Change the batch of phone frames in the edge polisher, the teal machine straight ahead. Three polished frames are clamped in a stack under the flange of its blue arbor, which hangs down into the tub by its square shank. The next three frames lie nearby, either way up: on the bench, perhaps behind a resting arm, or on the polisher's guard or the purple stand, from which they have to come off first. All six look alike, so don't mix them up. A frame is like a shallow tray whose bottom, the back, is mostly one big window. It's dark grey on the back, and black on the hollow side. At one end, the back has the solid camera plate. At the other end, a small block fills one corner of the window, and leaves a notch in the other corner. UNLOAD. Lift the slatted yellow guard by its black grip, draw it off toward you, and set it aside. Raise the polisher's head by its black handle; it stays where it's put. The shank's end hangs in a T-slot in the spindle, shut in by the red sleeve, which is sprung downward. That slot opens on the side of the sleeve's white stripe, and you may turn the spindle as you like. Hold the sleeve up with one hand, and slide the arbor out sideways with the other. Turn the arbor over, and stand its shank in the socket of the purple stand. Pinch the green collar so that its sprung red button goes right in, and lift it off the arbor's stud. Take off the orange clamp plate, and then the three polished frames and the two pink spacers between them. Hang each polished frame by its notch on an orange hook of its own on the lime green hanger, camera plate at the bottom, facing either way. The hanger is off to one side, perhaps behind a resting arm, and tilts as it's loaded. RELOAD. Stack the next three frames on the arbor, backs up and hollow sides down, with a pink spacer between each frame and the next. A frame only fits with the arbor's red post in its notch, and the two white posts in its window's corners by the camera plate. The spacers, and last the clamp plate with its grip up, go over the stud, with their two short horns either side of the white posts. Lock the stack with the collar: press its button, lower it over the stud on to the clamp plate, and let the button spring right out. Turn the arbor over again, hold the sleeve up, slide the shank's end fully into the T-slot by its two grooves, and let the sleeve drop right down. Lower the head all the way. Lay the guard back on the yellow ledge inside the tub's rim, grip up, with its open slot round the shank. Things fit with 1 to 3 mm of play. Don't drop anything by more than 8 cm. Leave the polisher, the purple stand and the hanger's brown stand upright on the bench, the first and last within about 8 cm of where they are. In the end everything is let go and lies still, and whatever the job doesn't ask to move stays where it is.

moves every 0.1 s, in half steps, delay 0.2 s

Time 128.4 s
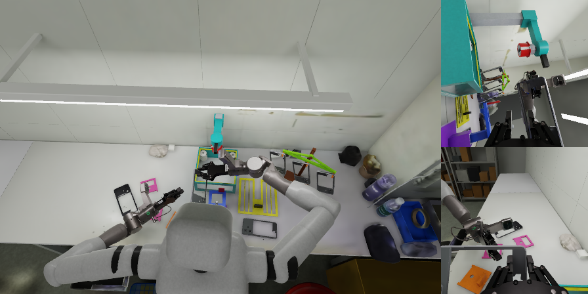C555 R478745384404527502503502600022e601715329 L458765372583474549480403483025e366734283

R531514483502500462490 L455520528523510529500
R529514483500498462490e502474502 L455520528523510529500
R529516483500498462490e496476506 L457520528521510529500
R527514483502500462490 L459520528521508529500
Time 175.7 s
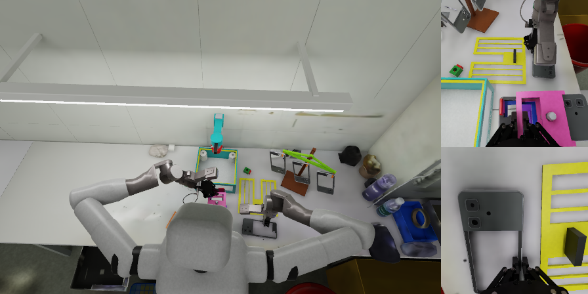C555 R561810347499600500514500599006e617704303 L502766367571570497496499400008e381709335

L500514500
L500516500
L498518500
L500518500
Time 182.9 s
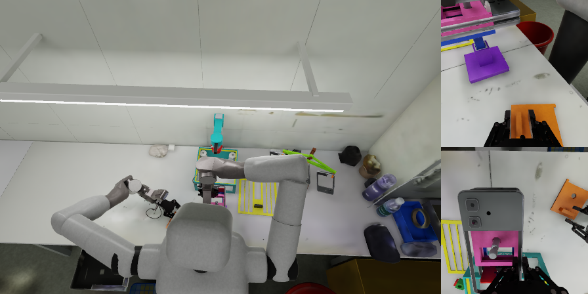C555 R490767361500600500400500503006e559663340 L456797351578550464458499409028e369716319

hold
R500504500 L500522500
R500508502498502498495 L500538498
R500508502 L498536494
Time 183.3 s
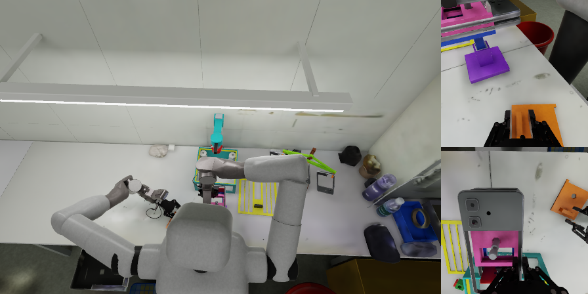C555 R490768361499600500400499503006e559663340 L456797352579550464459500409028e370716319

L498530496
L498528498
L498522496
R500506500 L498510496
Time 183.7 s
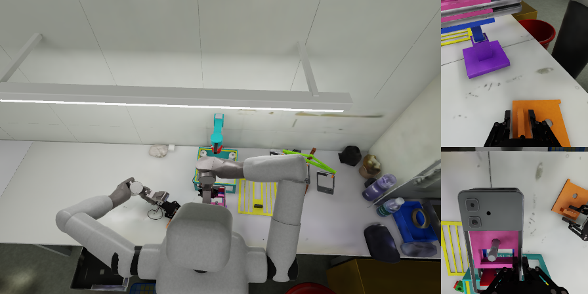C555 R490769361500600499400500504006e558664340 L456803352579550464459500409028e371718321

R500512500 L498504498
R500510500 L498504498
R500506498 L498504498500500500472
R500502498 L498504496500500500472
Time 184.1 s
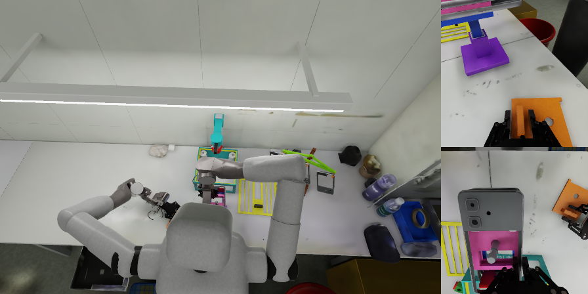C555 R490770361500600499400500504006e558664341 L456805351579550464459500409028e372719322

R500502494 L498502498500500500484
R500502494 L498502498500500500491
R500506496 L498502498500500500491
R500512500 L498502498500500502491
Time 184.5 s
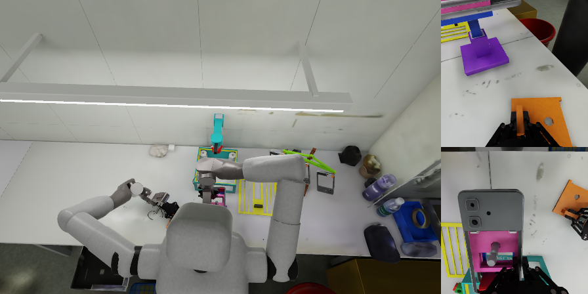C555 R490771360500600499400500504006e557664341 L456805351579550464459500409010e372719322

R500510500
R500508498
R498506500e506512506 Le502490508
R500506500e508512506 Le502490508
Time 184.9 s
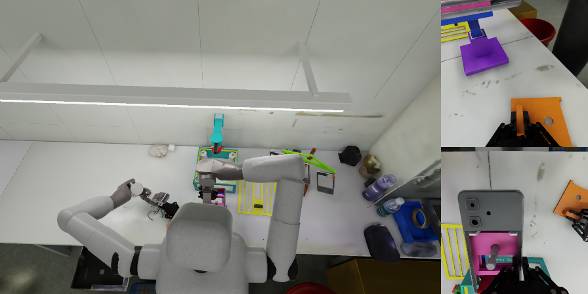C555 R490772360500600499400500504006e557665342 L456805351579550464459500409010e372719322

hold
hold
hold
hold
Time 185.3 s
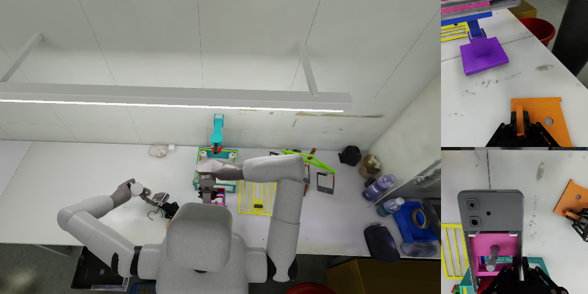C555 R490773360500600500400500504006e558666342 L456805351579550464458500409010e371718322

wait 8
L500470500
L500440500
L504448506
L506474510
L506490504
L504492504
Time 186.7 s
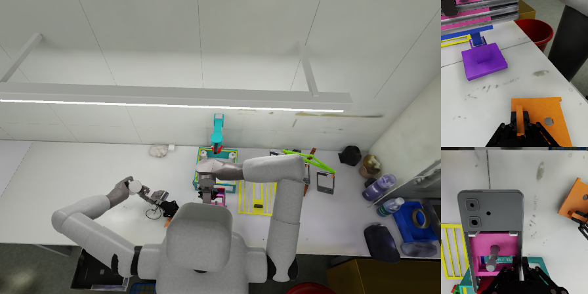C555 R490773360500600500400500504006e558666342 L455799350578551463458499409010e370715320

L504492506
L504492506
L504494504
L504496502
hold
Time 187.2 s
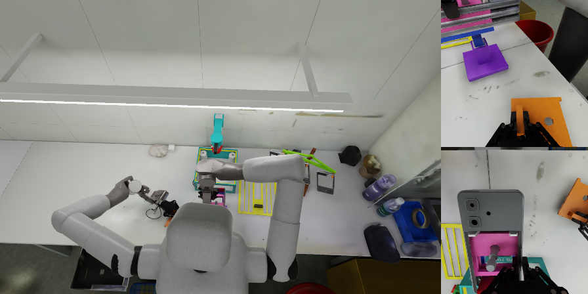C555 R490773360500600500400500504006e558666342 L455798351578551464458499409010e370715320

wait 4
R502502498500500500514
R502500498500500500506
R502498498500500500511
R502498498500500500506
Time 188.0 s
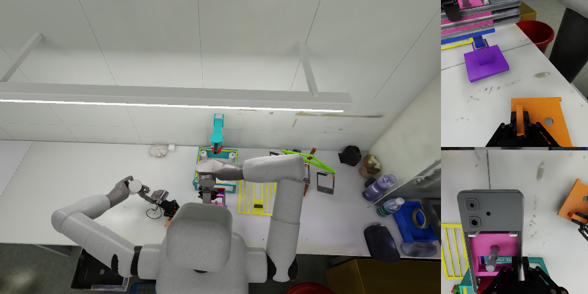C555 R490773360500600500400500504010e558666342 L456798351578551464459499409010e370715320

R506462502500500500505 L527460513498488498491
R508428506 L553422524496476496491
R519444531502504508500 L553416526500478494491
R534478548501506512500 L541430518500486496491
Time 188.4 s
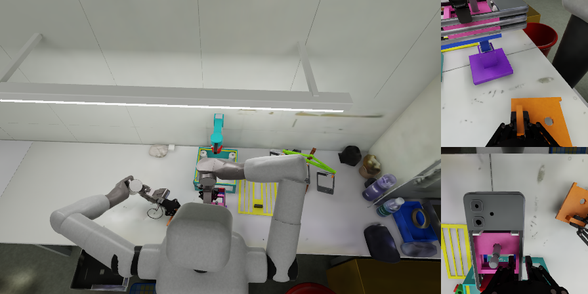C555 R491768360500600498400501504018e560666341 L460793353581550468464498407010e369713319

R548498550499508512500 L537436516498488498491
R532500535498506508500 L525454513500492498491
R539500526498512504540 L525456513500492498491
R551500528498516502540e531498487 L533450517498490500491
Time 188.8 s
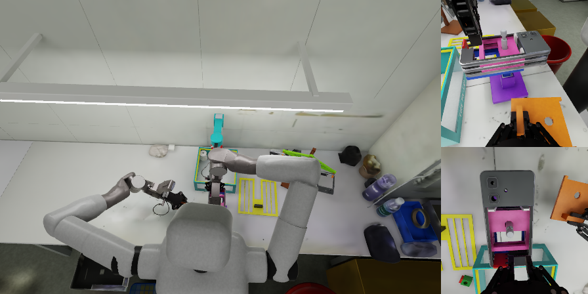C555 R498764368493600498401493508018e570665338 L469778357585547477475498403010e367709315

R563500531496518500529e537502484 L541438516500492500491
R543496524498512500510 L527456511
R543498518498516498500 L531458511500494500491
R555500516498520496500 L541452514500492500491
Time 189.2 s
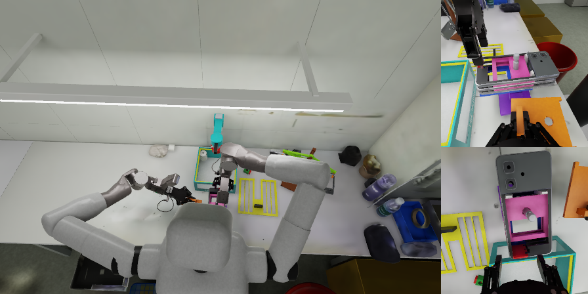C555 R508764373492600497402493518059e576666336 L476769359586547481481496402010e367707315

R565498523498522494500 L549442514502494500491
R545496516498516496500 L533460511
R541502518500516494500 L541468510502498502491
R551506522500520492500 L553468514502494502491e515506527
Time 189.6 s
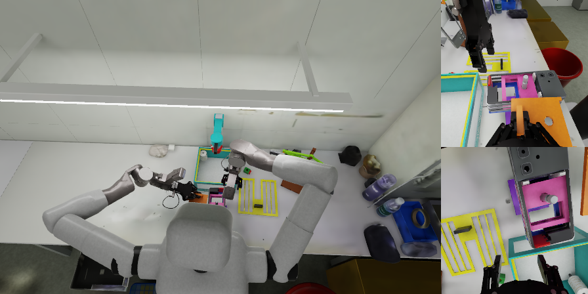C555 R518765375495600495404497529059e580667334 L483761362587547485486495401010e368706317

R559508525498522492500 L565460511504494502491e520508533
R541506518498516494500e516514499 L544474506
R537516526500514494500e512522507 L544496502504496502491
R542528536500516494500 L554514510504492504491
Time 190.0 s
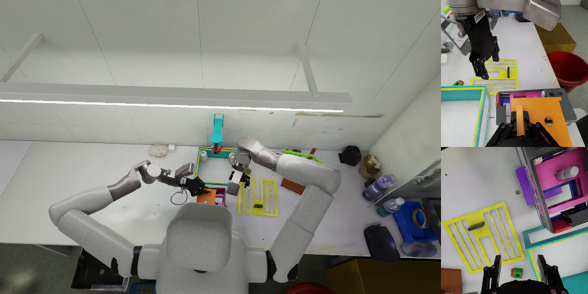C555 R528766379500600494409502541059e582668334 L493754365587548490490497401010e371706322

R550532542500518494500 L564516501504494502491
R542538546502514494500 L538510500
R532544551502510496500 L512504495
R526546551500508498500e493546526
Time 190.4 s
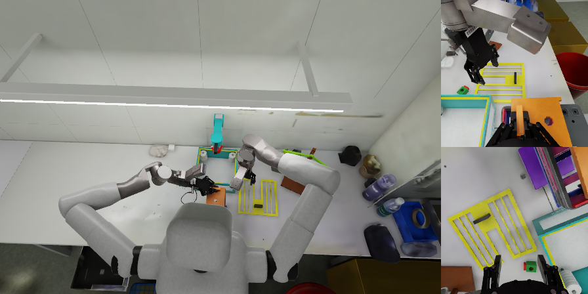C555 R537773388504600494414506551059e583674337 L504756366587550496495500400010e375707329

R520548553502504500500e493554526
R510550552
R508550554502502502500
R506528534
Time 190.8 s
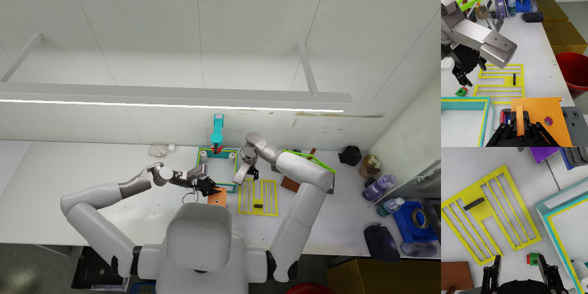C555 R542781397505600495416507554059e581680341 L504756366587550496495500400010e375708329

R503528532502500502500
R500538548
R502546552502498504500e477558521
R500532534e491544512
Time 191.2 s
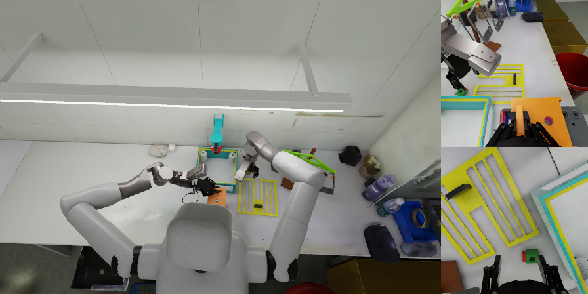C555 R543789407504600496416505554059e577688345 L504756366587550496495500400010e375708329

R497526524502500504500
R495522528
R497520526502498502500
R497516522
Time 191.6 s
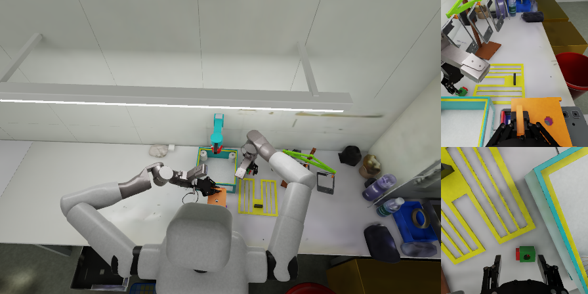C555 R543795413502600498415503553059e574695348 L504756366587550496495500400010e375708329

R497514518502498502500
R497512516
R497510514
R497508514500500502500
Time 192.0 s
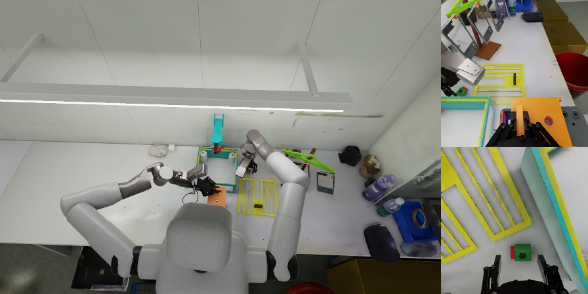C555 R543799417501600499414502552059e570700350 L504756366587550496495500400010e375708329

R497508512
R497508512502500504500
R496504508
R498500504
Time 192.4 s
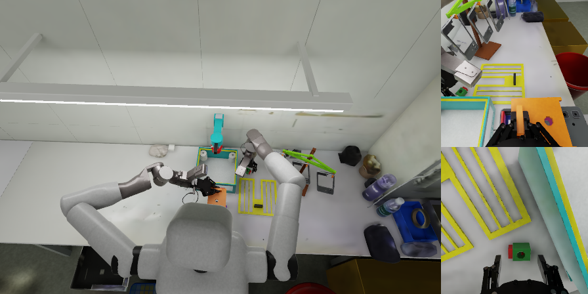C555 R543800419500600499414501551059e568702350 L504756366587550496495500400010e375708329

R498498502
R498498502
R498498502
R498496502
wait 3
R502520502 L500506500
R502544502 L498510500500498500491
R502550496 L498508498
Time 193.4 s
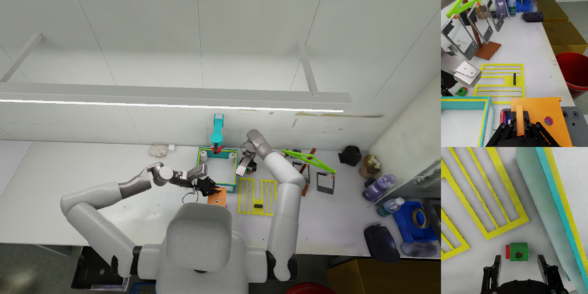C555 R543801420499600500414499551059e567703350 L504756366587550496495500400010e375708329

R500542494 L498504498
R500522498 L498510500
R500510496 L498518502
R500504498498500498460 L498524502
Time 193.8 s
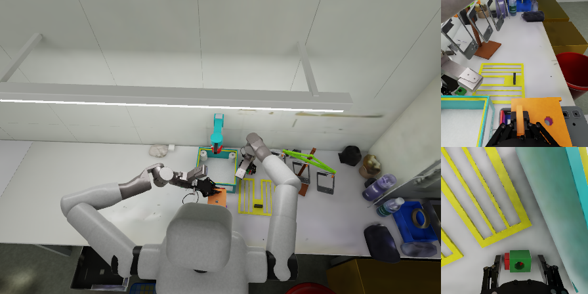C555 R543809420499600500414499551059e565708351 L504758366587550496496500400010e375708329

R502502498498500498460e502512498 L500524500
R500502498500500500460e506510498 L500522500
R496504498500500502466 L500518500
R500502498500500498466 L500512500
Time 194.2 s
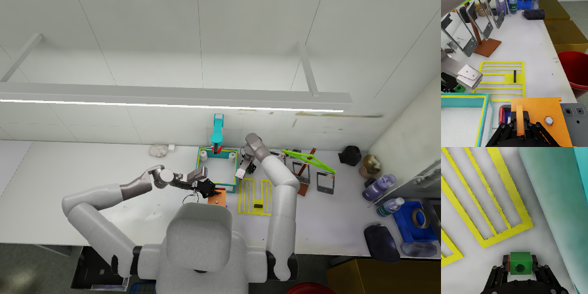C555 R543809420500600499414500551035e565709351 L503762366587550496496500400010e376710329

R502502498500500498466 L500512500
L500514502
L500510500
L500508500
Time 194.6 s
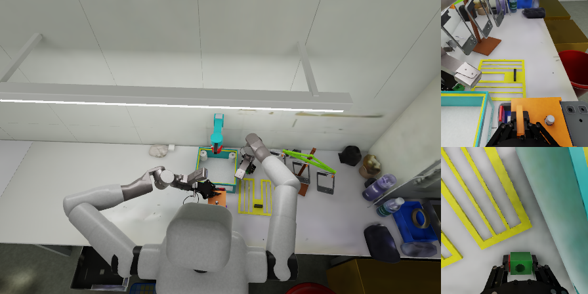C555 R543809420500600500414500552035e565709351 L503764366587550496496500400010e376711330

L500510500
L500508500
hold
hold
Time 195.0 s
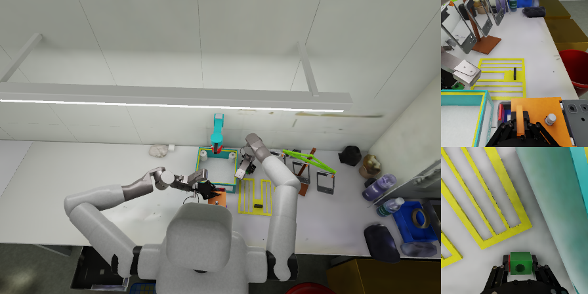C555 R543809420500600500414500551035e565709351 L503766366587550496496500400010e376711330

hold
R500472500
R500442500
R496446510
R497470514
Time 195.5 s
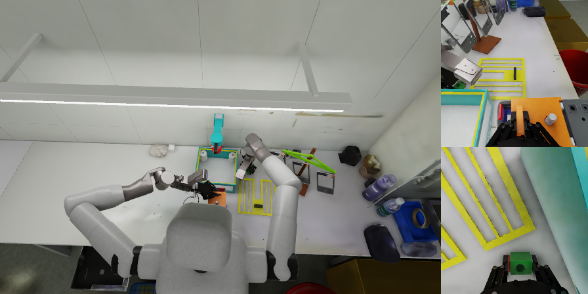C555 R543807418501600498414502551035e566708351 L503766366587550496496500400010e376711330

R498490506
R498490506
R498490508
R498490510
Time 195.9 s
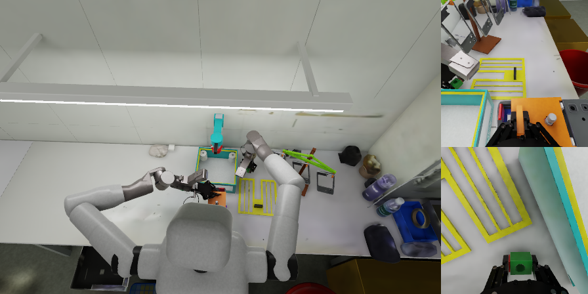C555 R543803418500600498414501551035e568705350 L503766366587550497496500400010e376711330

R498492506
R496494502
R496498502
hold
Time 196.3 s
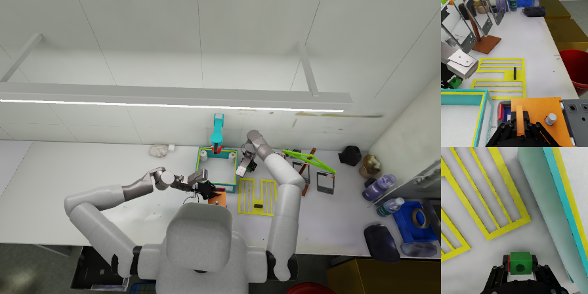C555 R543802419500600499414500551035e568705350 L503766366587550497496500400010e376711330

hold
hold
hold
R495482476496488502490 L498500500500500500514
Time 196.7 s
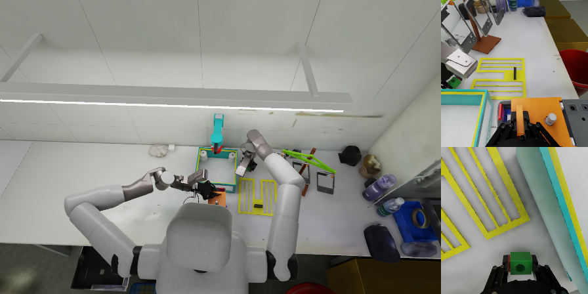C555 R543801420500600500414500552035e568704350 L503766366587550497496500400010e376711330

R492462454494478504490 L498500500500500500506
R496450454496478502490
R496448454496478502490 L496498500500500500511
R492448450496476502490 L494498500500500500512
R492450454498476502490 L496498500502500500508
